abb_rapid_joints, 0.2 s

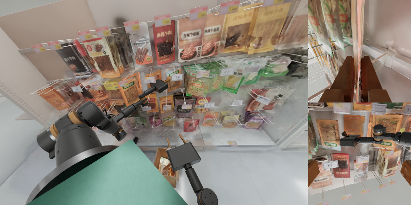R joints 111 -126 43 59 76 -9 -92, 378 271 800, 45 89 5, -89 45 -1, 72. L joints -110 -61 89 -79 40 -17 112, 730 621 914, 98 -17 9, 17 99 0, 4. Base. Head 49 43. Camera 126 40 1356, 45 64 -62, 73 -66 -16
T_ROB_R: MoveAbsJ [110.6,-125.8,43.4,59.0,76.2,-9.2,-92.5], vmax, fine, tool0;
T_ROB_R: g_MoveTo 71.8;
T_ROB_L: MoveAbsJ [-110.2,-61.4,89.3,-78.6,39.9,-16.9,111.5], vmax, fine, tool0;
T_ROB_L: g_MoveTo 4.2;
Set_base [0.0,0.0,0.0];
Set_head [48.8,43.1];

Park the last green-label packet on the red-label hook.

T_ROB_L: MoveAbsJ [-108.9,-59.4,89.7,-79.1,39.0,-20.0,110.3], vmax, fine, tool0;
T_ROB_L: g_MoveTo 0.7;
Set_head [48.7,43.1];
